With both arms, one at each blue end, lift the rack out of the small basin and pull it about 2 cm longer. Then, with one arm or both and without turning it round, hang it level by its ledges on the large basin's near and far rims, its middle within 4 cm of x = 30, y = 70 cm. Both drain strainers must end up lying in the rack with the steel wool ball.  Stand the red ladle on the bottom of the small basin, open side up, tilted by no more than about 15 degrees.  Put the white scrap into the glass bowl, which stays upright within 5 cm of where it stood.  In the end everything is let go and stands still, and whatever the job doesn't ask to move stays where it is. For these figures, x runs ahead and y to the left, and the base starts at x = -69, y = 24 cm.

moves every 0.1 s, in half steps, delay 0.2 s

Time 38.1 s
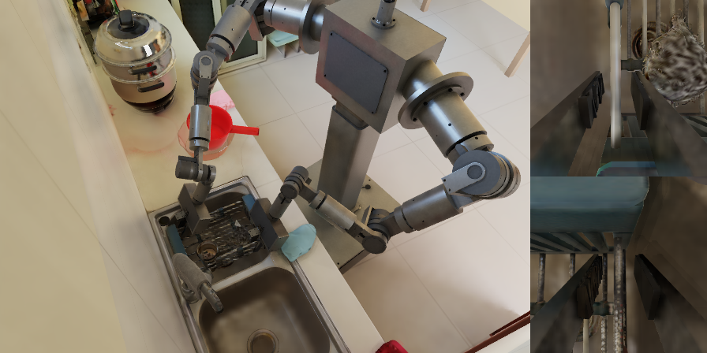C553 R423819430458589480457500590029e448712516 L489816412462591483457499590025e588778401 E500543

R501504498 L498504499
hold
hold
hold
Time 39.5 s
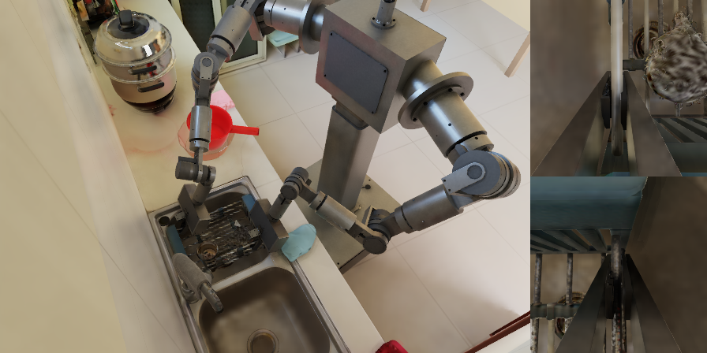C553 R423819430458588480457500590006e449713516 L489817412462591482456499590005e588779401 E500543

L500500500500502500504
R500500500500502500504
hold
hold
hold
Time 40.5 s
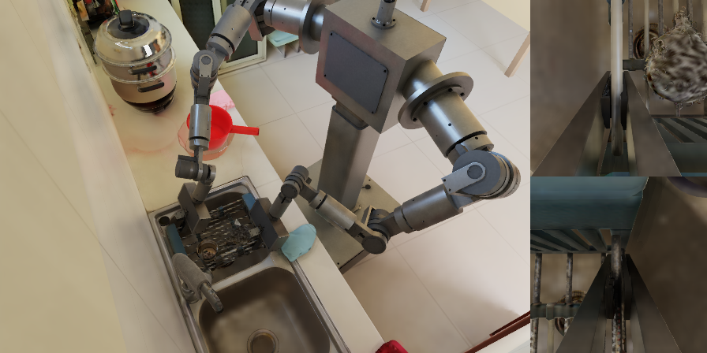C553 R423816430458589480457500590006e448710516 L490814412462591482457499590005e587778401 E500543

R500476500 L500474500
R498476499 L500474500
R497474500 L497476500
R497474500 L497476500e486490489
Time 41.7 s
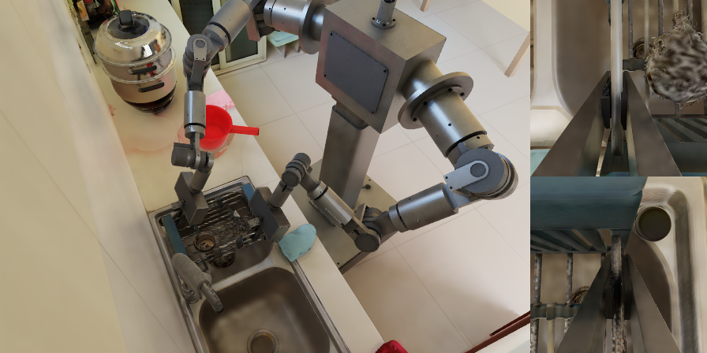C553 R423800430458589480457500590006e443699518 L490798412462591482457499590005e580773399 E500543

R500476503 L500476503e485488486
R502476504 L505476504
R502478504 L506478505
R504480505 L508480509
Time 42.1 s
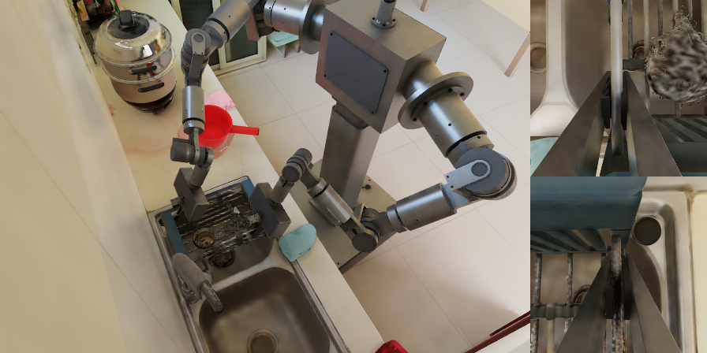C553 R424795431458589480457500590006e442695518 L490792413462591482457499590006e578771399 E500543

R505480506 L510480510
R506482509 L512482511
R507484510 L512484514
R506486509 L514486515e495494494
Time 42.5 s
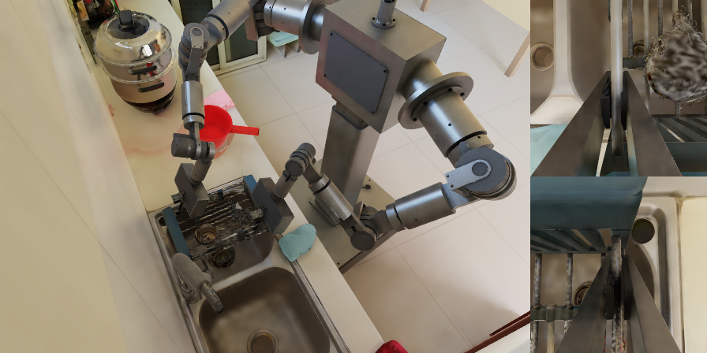C553 R425791432458589480457500590006e440692520 L493788414462591482457499590006e577770400 E500543

R504486511e488494509 L515488514e494494491
R506486512e487494510 L513486512
R509488512 L515488514
R507488510 L515488514
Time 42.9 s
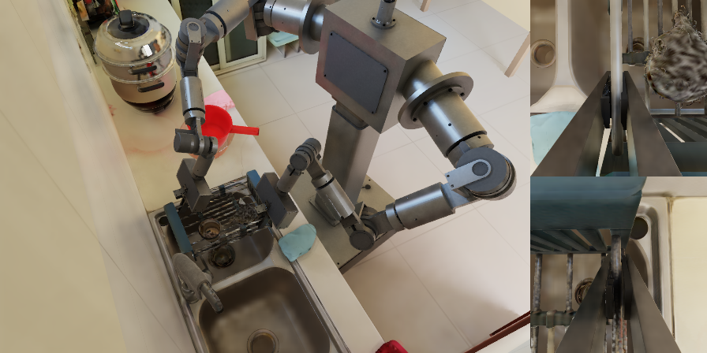C553 R427788435458589480457500590006e438689521 L496785418462591482457499590006e576769400 E500543

R507488510 L514488515
R506488512 L515488516
R506488512 L516488515e494494495
R507488510 L515488514e492494491
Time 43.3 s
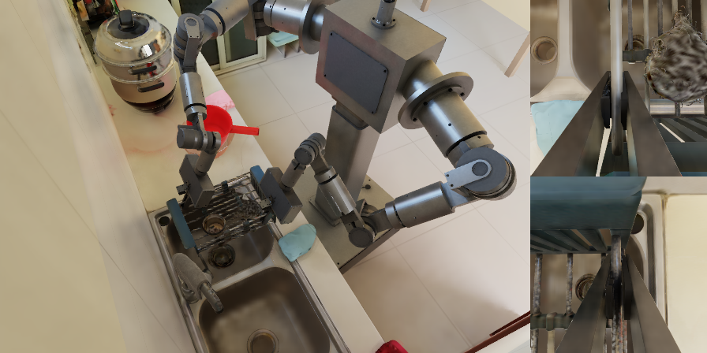C553 R430785437458589480457500590006e437686522 L499782421462591482457499590006e576769402 E500543

R507486510 L513488512
R502492507 L508494509
hold
hold
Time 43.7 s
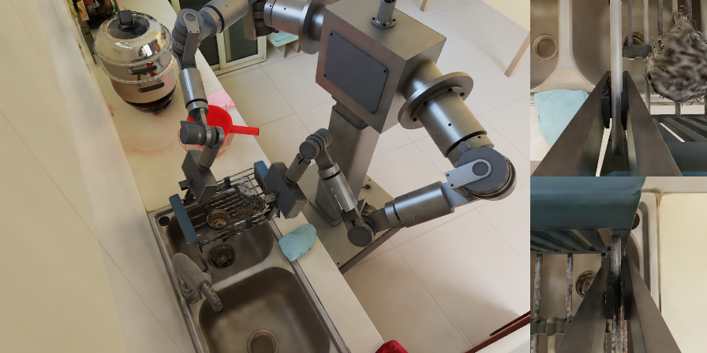C553 R432783439458589480457500590006e436684523 L502780423461591482457499590006e575768402 E500543

hold
B496501500
B492503500
B487505500
B483506500
B481508500
B480508500
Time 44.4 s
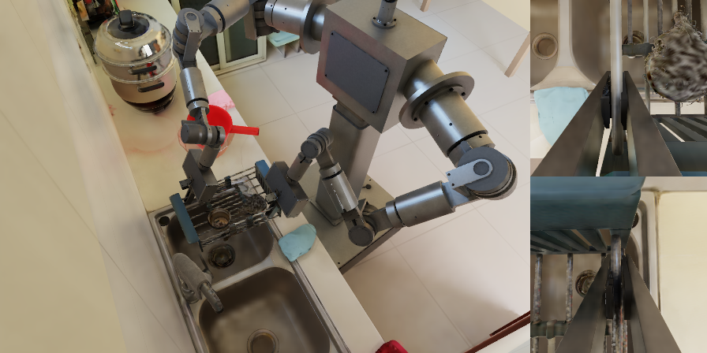C553 R433783440458589480457500590006e438684524 L504780424461591483457499590006e577768403 E500543

B480509500
B480509500
B480509500
B480509500
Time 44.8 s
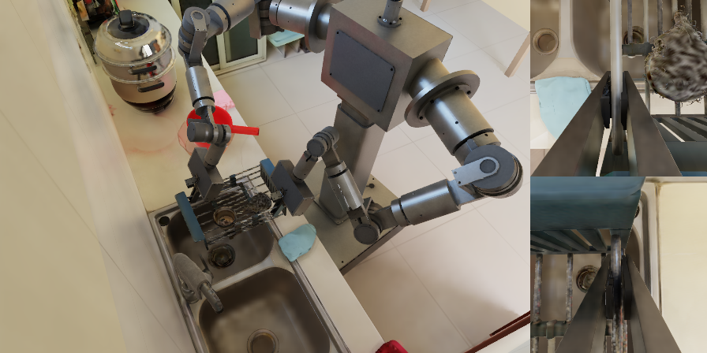C553 R438783441458589480457500590006e442684526 L508780425461591483457499590006e581768404 E500543

B481509500
B481509500
B488511506
B494513512
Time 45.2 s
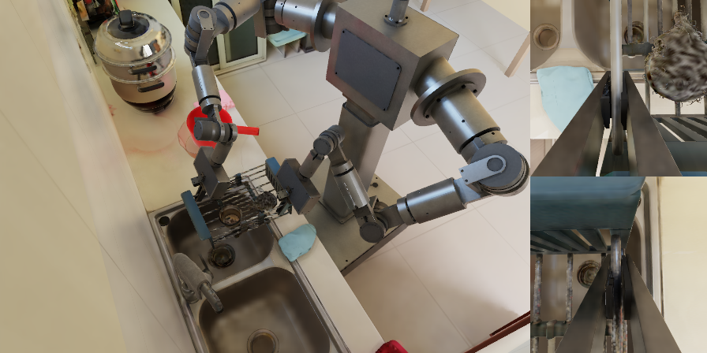C553 R442783443458589480457500590006e447684526 L513780427461591483457499590006e586768405 E500543

B500515516
B505516519
B507517521
B508517522
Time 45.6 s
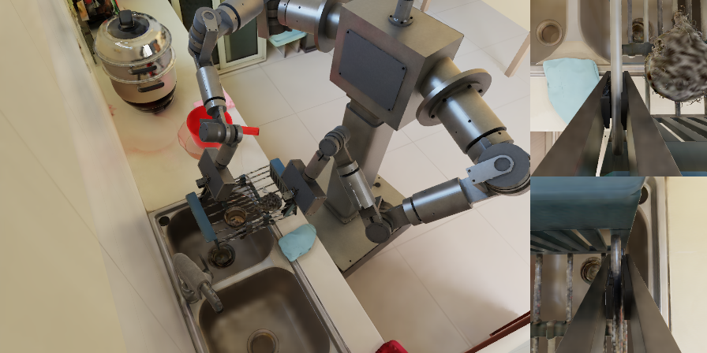C553 R446783439458589479456500590006e449684523 L517780424462591482456499590006e591768404 E500543

B509516522
B510516523
B510516523
B510516523
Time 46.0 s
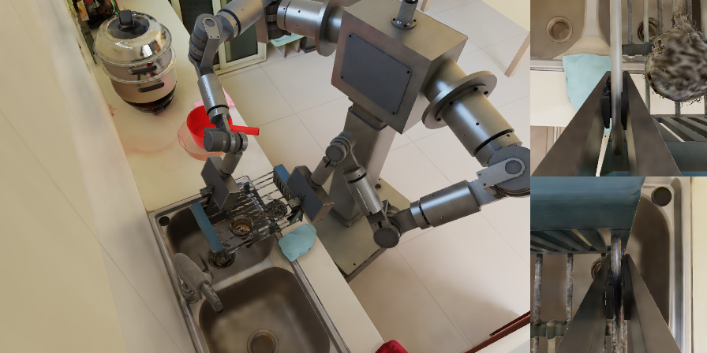C553 R450783429459589478452500588006e451684513 L522780417462591480452499588006e596768400 E500543

B511516523
B511515523
B511515523
B511515523
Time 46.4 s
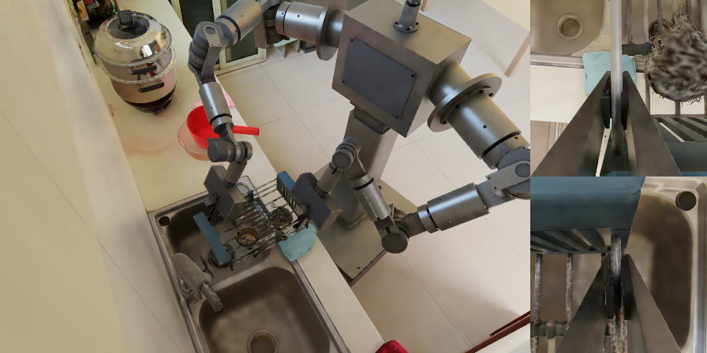C553 R455783419460589476449500586006e452684503 L527780410463591479449499586006e601768395 E500543

B511515523
B511516523
B510516523
B510516523
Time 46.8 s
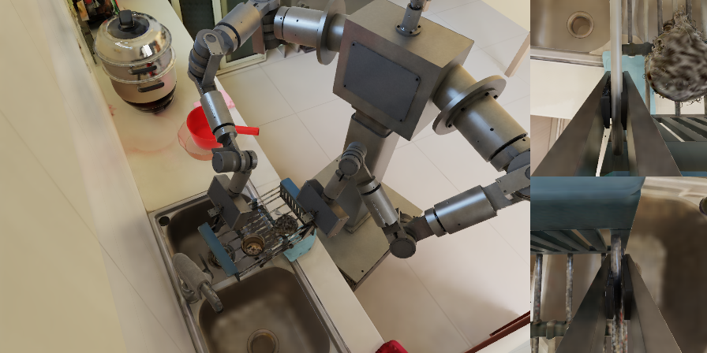C553 R459783409461589475446500584006e453684493 L531780403464591478446499584006e606768391 E500543

B510515523
B511515523
B511515522
B511515523
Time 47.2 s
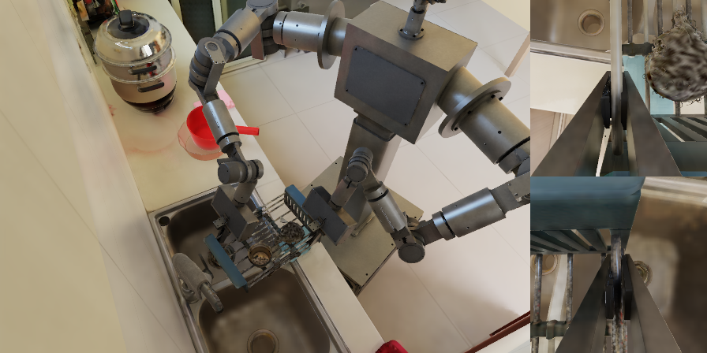C553 R464783400462589473442500582006e454684483 L537780396465591476442499582006e612768388 E500543

B511515523
B511515523
B511515523
B511515523
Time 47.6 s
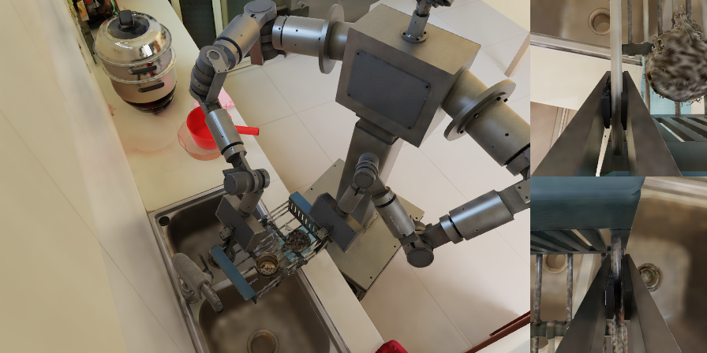C553 R469783390463589472439500580006e456684474 L542780390466591475439499579006e617768384 E500543

B511515523
B511515523
B511515523
B511516523
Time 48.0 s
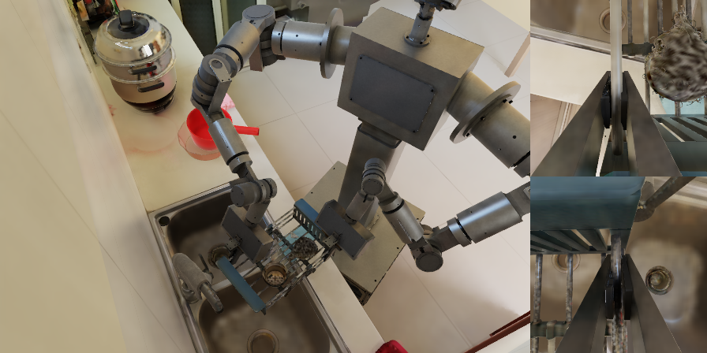C553 R475783381464589470436500577006e459684464 L547780383467591474436499577006e623768381 E500543

B511516522
B511516523
B511515523
B511515523
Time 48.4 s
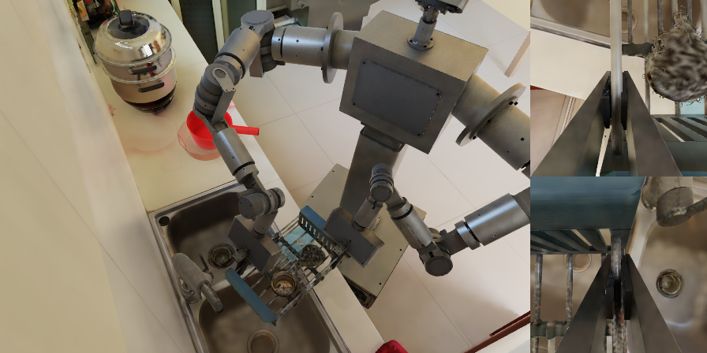C553 R481783372465589469433500575006e461684454 L553780377468591472433499575006e629768377 E500543

B510515523
B510515523
B511515523
B511515523
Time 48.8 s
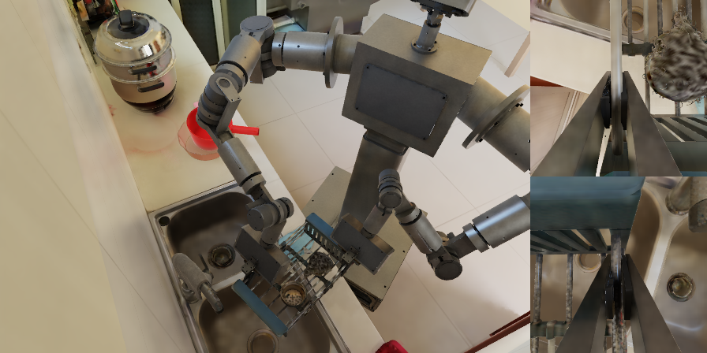C553 R487783364467589468431500572006e465684445 L559780371469591471431499572006e635768374 E500543

B511515523
B511515523
B510515523
B510515523
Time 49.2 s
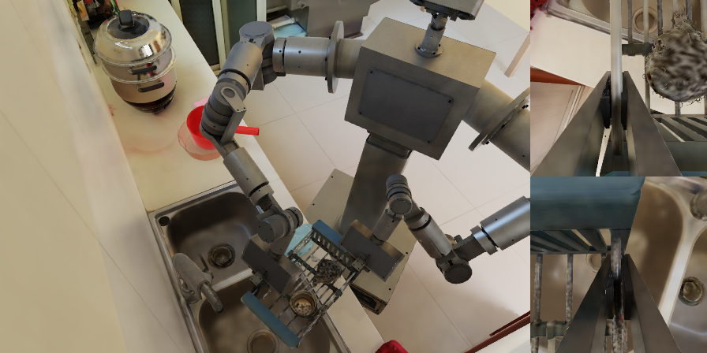C553 R494783355468589467428500569006e468684436 L565780366470591470428499569006e641768372 E500543

B510515523
B510515523
B508512517
B506508511
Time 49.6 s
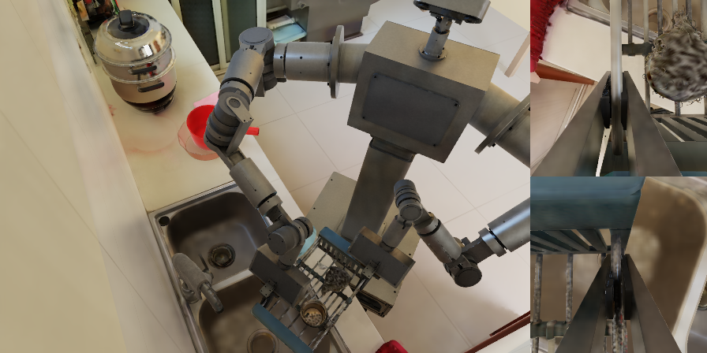C553 R500783347469589465425500566006e471684427 L572780360471591469425499566006e647768369 E500543

B503505507
hold
hold
hold
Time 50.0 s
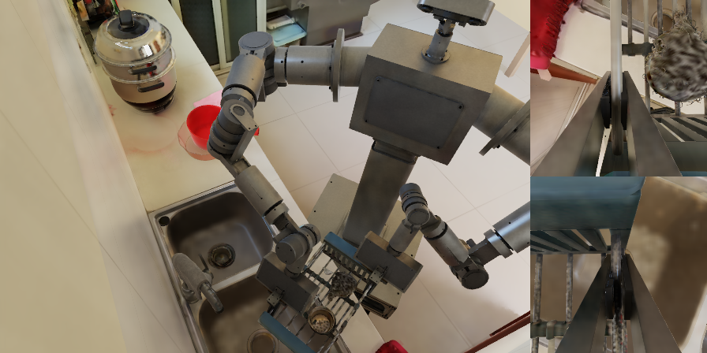C553 R504783343470589465424500565006e473684422 L575780358472591468424499565006e650768368 E500543

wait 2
R488502502500502500500 L489502492500502500500
R476504502500506500500 L479504487500506500500
R485504502 L488502491
R486504503500504500500 L488502491500504500500
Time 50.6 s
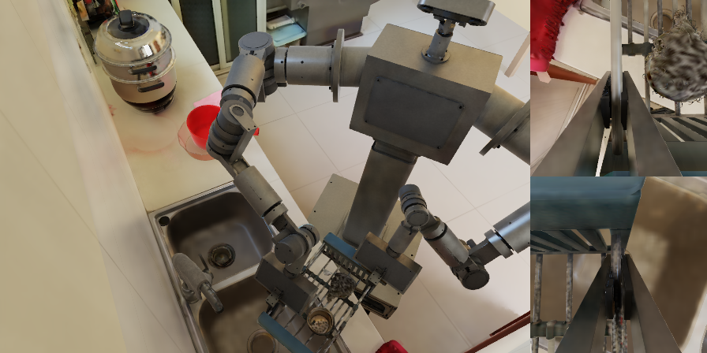C553 R501783343469589465425500566006e472684422 L573781356471591469425499566006e650767367 E500543

R477504504500506500500 L479504487500506500500
R485504502 L486502492e498488476
R485504502500504500500 L486502492500504500500e500488475
R477504504500506500500 L480502484500506500500
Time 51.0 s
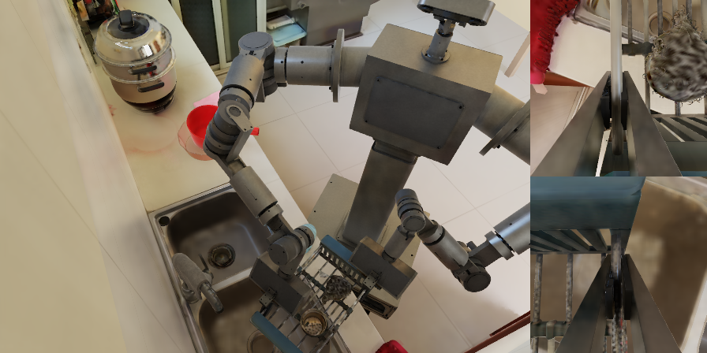C553 R498784343468589466427500569006e470684422 L570781355470591470427499569006e649766365 E500543

R485502502 L488502491
R485502502500504500500 L488502491500504500500
R477504504500506500500 L479504487500506500500
R485504502 L486502492
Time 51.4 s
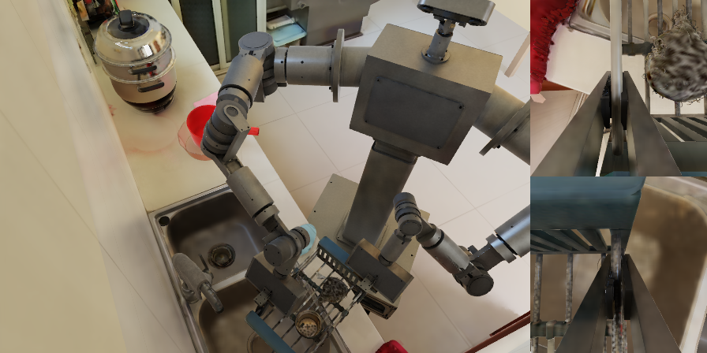C553 R494784344467588467430500571006e469684423 L566782352469591471430499572006e649764361 E500543

R485504502500504500500 L488502491500504500500
R479504503500506500500 L479504487500506500500e497486479
R485502502 L486502492e499488482
R485504502500504500500 L487500489498502501500
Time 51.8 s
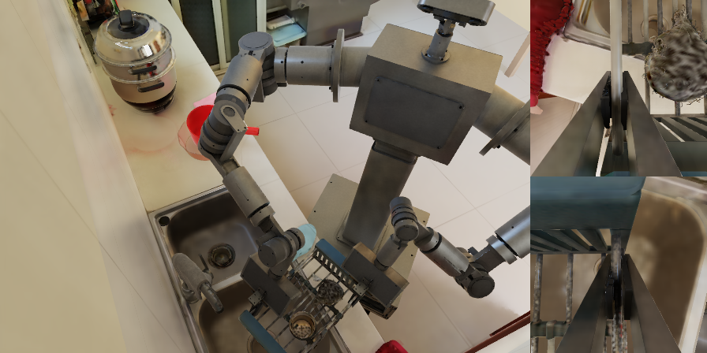C553 R489785344465588469433500574006e467685423 L562783350468591473433499574006e648762359 E500543

R479506503500506500500 L479502487500506500500
R486504503 L488502491
R486502503500504500500 L488502491500504500500
R479504503500506500500 L479504487500506500500
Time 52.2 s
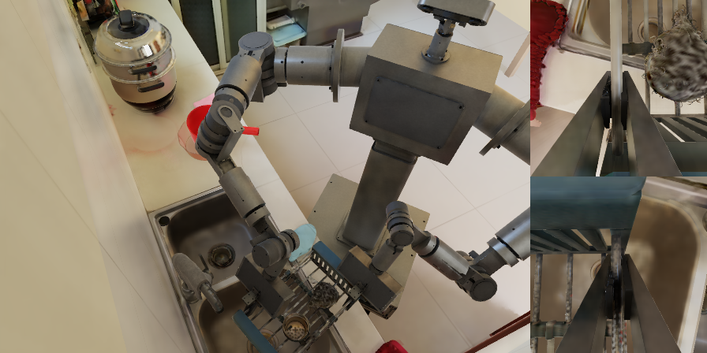C553 R486786345465588470435500576006e465685424 L559783348467591473435499576006e648760356 E500543

R485504502 L486502492
R486504503500504500500 L486502492500502500500
R479504503500508500500 L479502487500506500500
R487502501 L486502492
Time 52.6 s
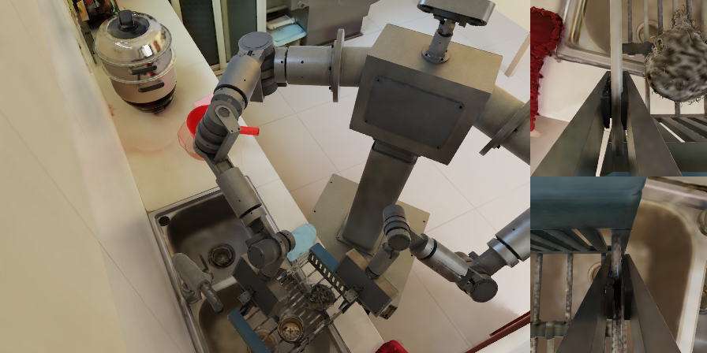C553 R482786345463588471438500578006e464685424 L555784346467591475438499578005e647758355 E500543

R488504502499504498500 L486502492498504501500
R480506504499506498500 L480504488500506500500
R486502503 L486502492
R487502501500504500500 L486500492500504500500
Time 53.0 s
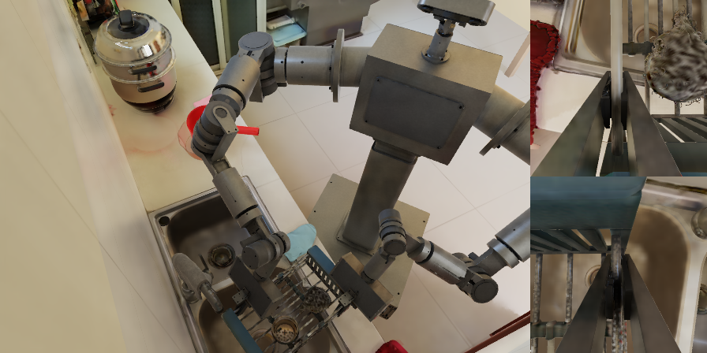C553 R478787346463588472441500581006e462686424 L551785343465591476441499581006e646756354 E500543

R480504502500506500500 L480504488500506500500e496484484
R488504502 L486502492e498488485
R488504502500504500500 L487500489498504501500
R481504503502506499500 L480504488498506501500
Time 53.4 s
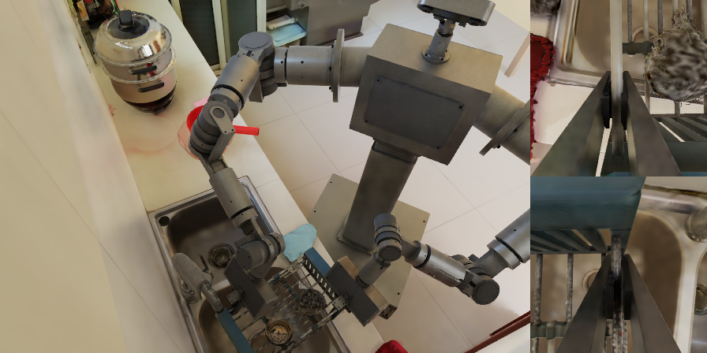C553 R475787346462588473444501583006e461686425 L548785342465591477444499583006e645754352 E500543

R488502502 L486502492
R488504502500504500500 L486500492500502500500
R481504503500506500500 L480504488500504500500
R488504502 L486502492
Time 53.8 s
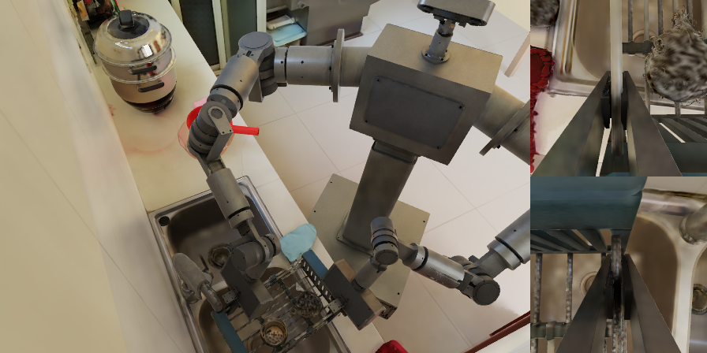C553 R472788347461589475447500585006e460687425 L544786339464591478446499584005e644752351 E500543

R488504502500504500500 L486502492500504500500
R481504503500506500500 L478504489500506500500
R488504502 L486500492
R489504501500504500500 L486502492500504500500
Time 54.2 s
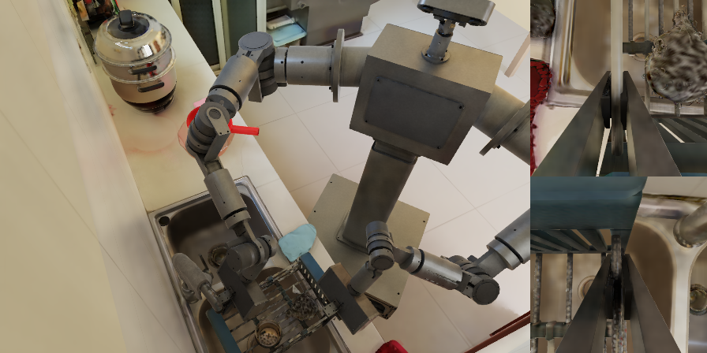C553 R468789347460589477450500587006e458687426 L540787337463591479449499586005e642750351 E500543

R482506501500506500500 L478506489500506500500
R488504500 L487502493e494484490
R489506501 L488504491500504500500e496484489
R485510502500504500500 L481506486500506500500
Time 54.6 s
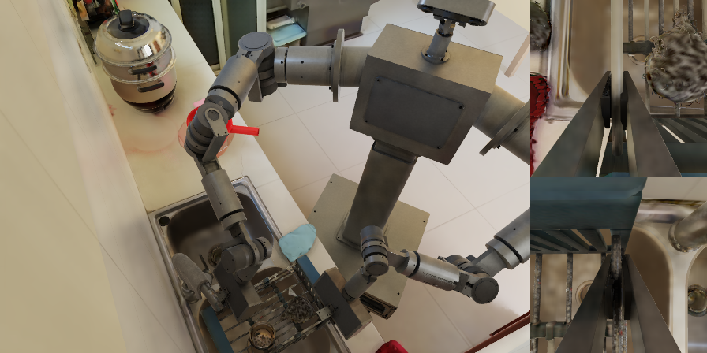C553 R465789347459589478452500588006e458688426 L537787336463591480452499588005e640747350 E500543

R489508501 L488504491
R490510499500504500500 L488506491
R486514496 L484512488500504500500
R492510498 L490508494
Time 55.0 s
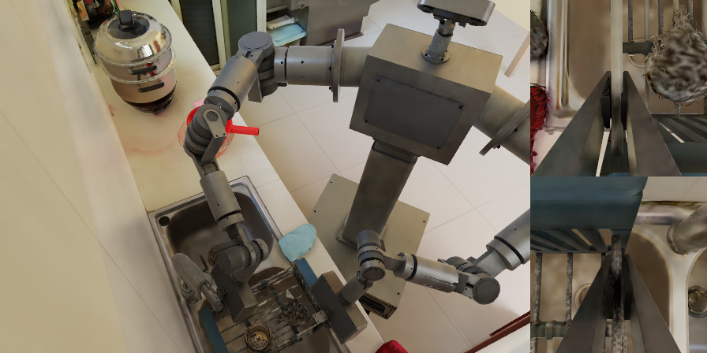C553 R462791347458588479455500589006e457689426 L534789333462591481454499589005e639745349 E500543

R494512497500502500500 L493512492
R492520493 L490518487
R498514497 L495512491
R500514496 L499514494
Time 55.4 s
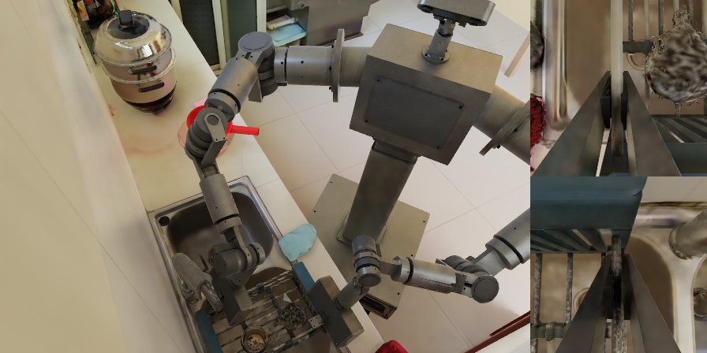C553 R460794346458588479457500590006e458692426 L532792331462591482456499590005e639744350 E500543

R500522491 L497522490
R502516495 L499514494e504498491
R502518495 L500516496e506498490
R501524493 L500522491
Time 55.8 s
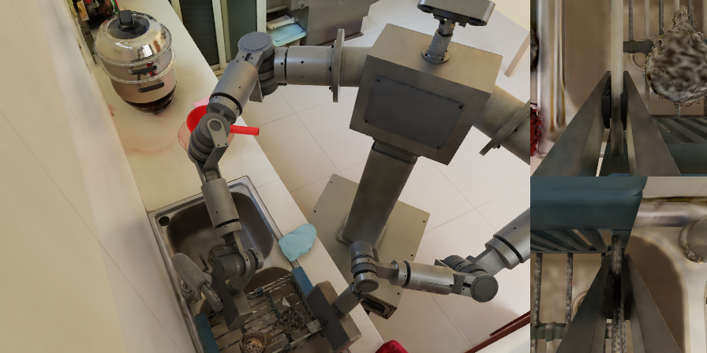C553 R460797345458588480456500590006e459695425 L531795330462591482456499590005e639744350 E500543

R503516496 L500516496
R503518496 L501516497
R501526497 L500524496
R502518499 L499516498
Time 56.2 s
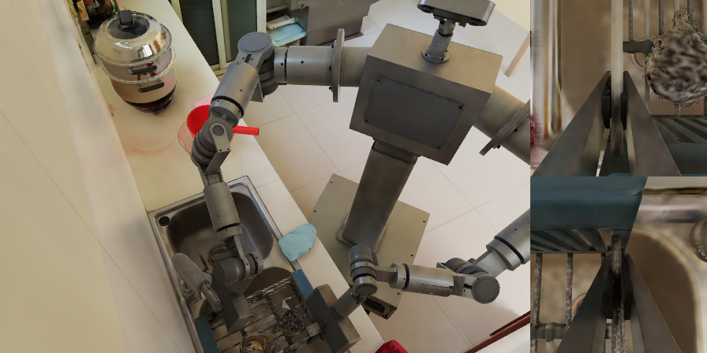C553 R460802344458588479456500590006e461698424 L531799328462591482456499590005e639744350 E500543

R502516499 L500516500
R502524499 L499524498
R503518501 L500516500
R503516501 L501514502
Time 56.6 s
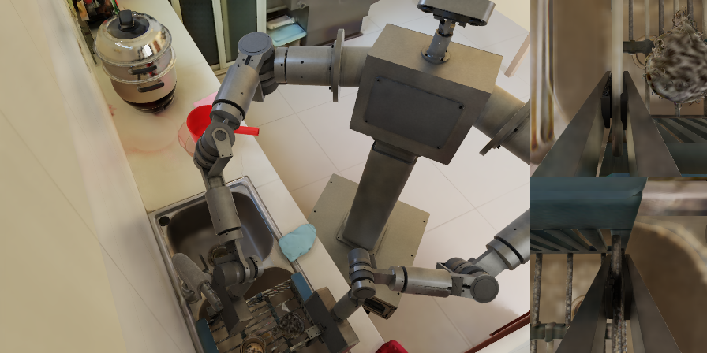C553 R459806343458588479457500590006e462701424 L531804328462591482456499590005e640746350 E500543

R503520501 L500520500
R501518502 L500518500
R500518500 L500516500
R502518499 L500516500
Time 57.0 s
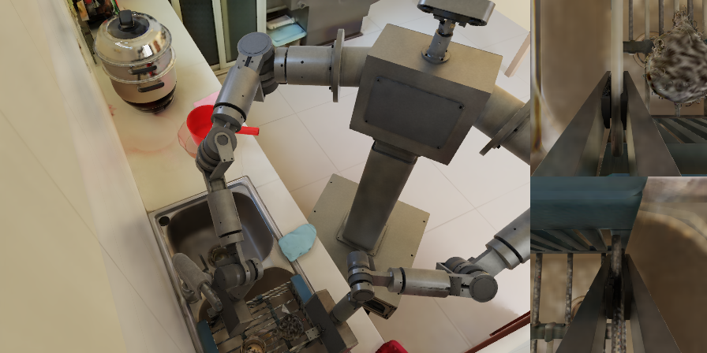C553 R460810344458588479456500590006e463704424 L531807328462591482456499590005e640747351 E500543

R503516501 L500516500
R503514501 L500514500
R503512501 L500512500
R503512501 L500510500e503498494
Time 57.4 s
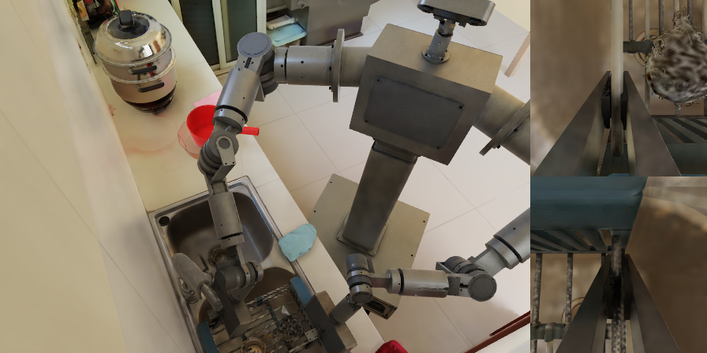C553 R460813344458588479456500590006e464706424 L531811328462591482456499590005e640747352 E500543

R502510499 L500510500e504498491
R502510499 L501508497
R503510501 L502508499
R503508501 L500508500
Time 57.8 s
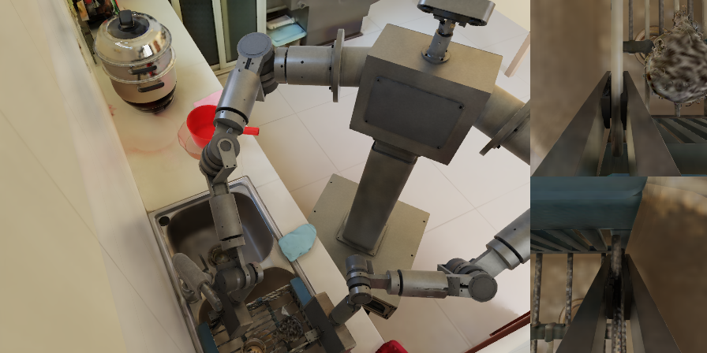C553 R460815343458588479456500590006e465707424 L531813328462591482456499590005e640747352 E500543

R500506500 L500504500
R500506500 L500504500
R503506501 L500506500
R503506501 L500506500
